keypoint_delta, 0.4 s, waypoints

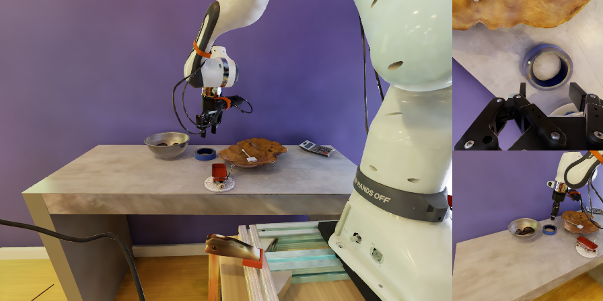R -77 281 889, -11 99 11, -61 2 -79, 62. Camera 387, 0 37 93, 100 0 0

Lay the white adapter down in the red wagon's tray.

R653502453544504461493502530
